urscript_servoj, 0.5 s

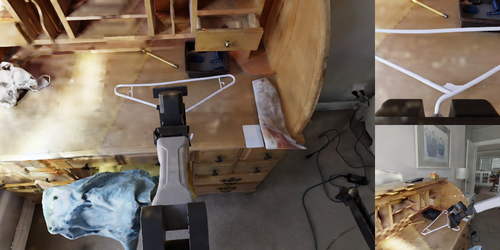R joints 1 120 89 -12 -1 -1, 538 9 226, 73 2 -69, 3 -100 0, 5. Camera 156 -11 912, 48 -3 -87, -6 -100 0
servoj([0.0144, 2.0958, 1.5479, -0.2142, -0.0135, -0.0145])
rq_move(237)

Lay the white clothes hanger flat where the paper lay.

servoj([0.0145, 2.1582, 1.5016, -0.1334, -0.0146, -0.0139])
rq_move(255)
